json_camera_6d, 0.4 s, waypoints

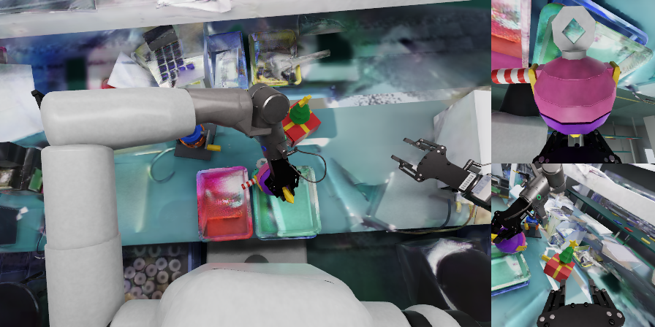R 360 -29 604, -73 -53 43, 48 -85 -22, 37. L 107 79 684, 28 75 59, 88 -45 15, 20. Camera 855, -4 -27 -96
{"right": {"position": [0.360, -0.029, 0.604], "rotation": [-0.481, -0.044, -0.876, 0.481, -0.849, -0.221], "gripper": 0.037}, "left": {"position": [0.107, 0.079, 0.684], "rotation": [-0.379, -0.482, 0.790, 0.882, -0.446, 0.151], "gripper": 0.020}}

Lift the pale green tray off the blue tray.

{"right": {"position": [0.344, -0.033, 0.623], "rotation": [-0.510, 0.029, -0.859, 0.390, -0.883, -0.261], "gripper": 0.036}, "left": {"position": [0.106, 0.077, 0.683], "rotation": [-0.459, -0.413, 0.786, 0.835, -0.504, 0.222], "gripper": 0.000}}
